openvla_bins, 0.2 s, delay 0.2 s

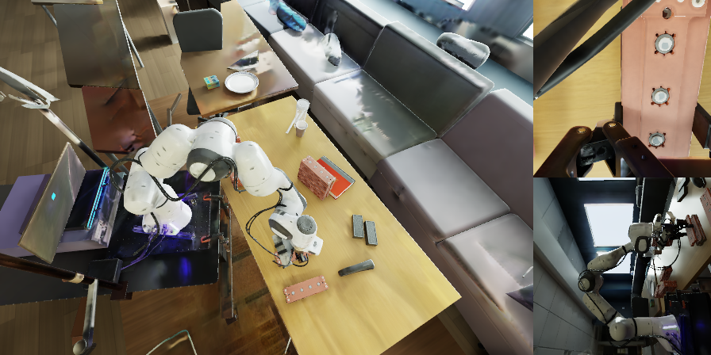R 133 348 1103, -2 54 84, -34 -79 51, 61. Camera 1173, 1 -54 -84

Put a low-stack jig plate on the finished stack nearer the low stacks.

128 128 128 128 128 128 59
